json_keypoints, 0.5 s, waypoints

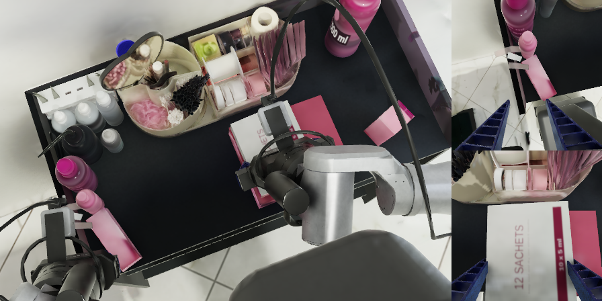R 339 -124 88, 49 3 -87, 2 -100 -3, 101. L 281 227 125, 40 -8 -91, -19 -98 0, 55. Camera 142 40 1140, 21 -8 -97, -36 -93 0
{"right": {"points": [279.6, -128.0, 192.7, 337.6, -63.8, 90.0, 340.3, -184.3, 87.0]}, "left": {"points": [232.6, 236.5, 234.8, 273.6, 190.2, 125.3, 288.1, 264.1, 125.4]}}

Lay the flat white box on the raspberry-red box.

{"right": {"points": [282.0, -130.6, 182.6, 341.2, -74.9, 79.6, 341.4, -181.0, 77.0]}, "left": {"points": [232.6, 236.6, 234.8, 273.7, 190.4, 125.3, 288.1, 264.0, 125.3]}}
